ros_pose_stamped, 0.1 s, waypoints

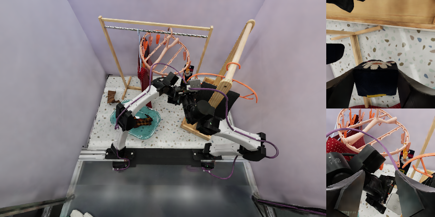R 240 -85 478, 98 18 13, 18 -98 1, 51. L 341 -97 227, 10 -67 -74, -86 31 -39, 68. Camera -169 8 973, 49 0 -87, 1 -100 1
right_pose: {position: {x: 0.2403, y: -0.0851, z: 0.4782}, orientation: {x: -0.657, y: -0.064, z: -0.749, w: 0.062}}
right_gripper: {position: 0.0514}
left_pose: {position: {x: 0.3411, y: -0.0971, z: 0.2270}, orientation: {x: 0.483, y: -0.798, z: 0.332, w: 0.141}}
left_gripper: {position: 0.0685}

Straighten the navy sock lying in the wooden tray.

right_pose: {position: {x: 0.2397, y: -0.0847, z: 0.4791}, orientation: {x: -0.656, y: -0.064, z: -0.749, w: 0.066}}
right_gripper: {position: 0.0515}
left_pose: {position: {x: 0.3384, y: -0.1127, z: 0.2105}, orientation: {x: 0.342, y: -0.880, z: 0.318, w: 0.086}}
left_gripper: {position: 0.0280}
